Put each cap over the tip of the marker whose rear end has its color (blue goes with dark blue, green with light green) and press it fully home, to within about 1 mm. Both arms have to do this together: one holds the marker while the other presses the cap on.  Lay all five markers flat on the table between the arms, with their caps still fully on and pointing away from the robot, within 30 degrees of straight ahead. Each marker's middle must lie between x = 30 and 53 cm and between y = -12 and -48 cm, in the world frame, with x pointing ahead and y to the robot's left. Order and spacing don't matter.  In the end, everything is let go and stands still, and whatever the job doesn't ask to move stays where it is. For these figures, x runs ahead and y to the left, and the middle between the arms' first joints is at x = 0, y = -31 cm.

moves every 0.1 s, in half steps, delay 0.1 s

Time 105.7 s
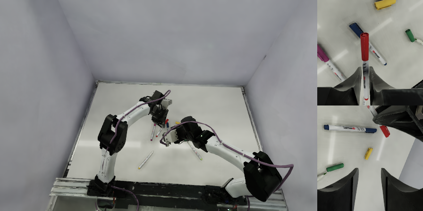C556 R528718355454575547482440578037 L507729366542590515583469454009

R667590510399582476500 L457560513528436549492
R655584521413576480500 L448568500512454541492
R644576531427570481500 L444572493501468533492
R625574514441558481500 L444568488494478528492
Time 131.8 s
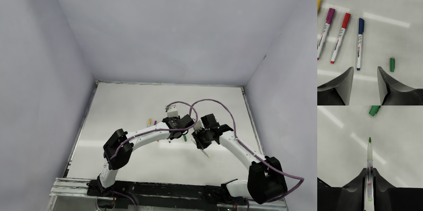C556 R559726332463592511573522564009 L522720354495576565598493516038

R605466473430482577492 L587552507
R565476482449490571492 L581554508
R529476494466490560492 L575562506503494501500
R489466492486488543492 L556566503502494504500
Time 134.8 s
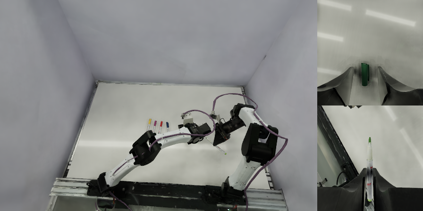C556 R575723333430569481552567552009 L539742355489577563598499519038

L496512497
L496508497
L496508497
L496508497
L496510497
L496508497
L496508497
L496508497
L498508496
L498508496
L498508496
L499508498
L499508498
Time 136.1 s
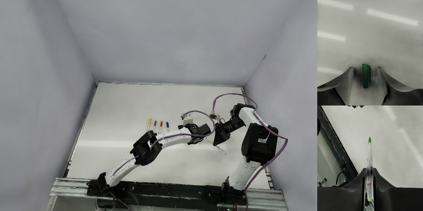C556 R575723333430569481552567553009 L539742355488577563598500519038

L499508498498500501463
L498508496498500501463
L498508496498500501476
L496510493496502502488
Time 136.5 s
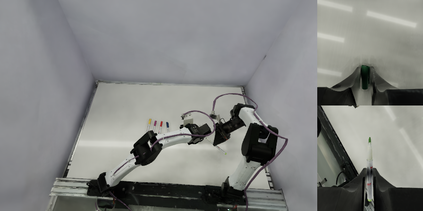C556 R575723333430569481552567553009 L539742356488576564598499519013

L496508493496502500488
L496508493496502500488
L500476496497502495490
L505446497502502490490
L508402498506502481490
L516360501510502472490
R462502518496504497492 L516344519518494457490
R425504537497508495492 L522334538529484442490
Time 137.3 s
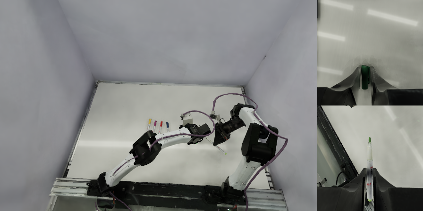C556 R575723333431569481553567552009 L538738354490577564598497519013

R372502553499504494492 L496352554535472432490
R333498564503502496492 L475374565537462429490
R316490575504506503492 L441388582543450422490
R309486583506514508492 L430382599551442412490
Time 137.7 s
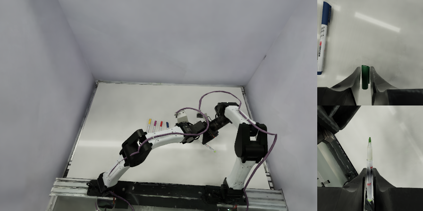C556 R553724337437573475554565554009 L532731356496573568593477530013

R315486582504516512492 L408376609563432400490
R320486578503516514492 L394368613573426392490
R353486572504512516492 L374388597574426399490
R383486565504510516492 L363408583571428407490
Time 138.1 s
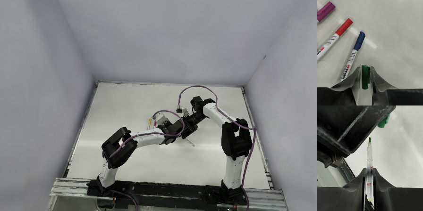C556 R527725346436573477555565553009 L510731365494561579568445548013

R430484548503508514492 L403424548559448427490
R460482536505506513492 L448430522548466441490
R478480523506504511492 L497414520541480454490
R481480519506502511492 L513404525537486463490
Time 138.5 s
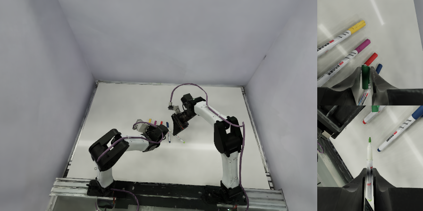C556 R520726350434572478556566550009 L494735366488552584546427551013

R482480518506502512492 L519402528532490470490
R482480518508500512492 L515408524528492476490
R485484515507500510492 L511416521526492480490
R488486511506500508492 L508418520524492481490
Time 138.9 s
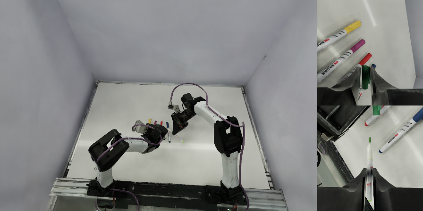C556 R519724351432571479554567551009 L496732367489548587541422548013

R493492508 L508428516520494483490
R497494504 L506450511514496488490
L504476507506498495490
L501498502
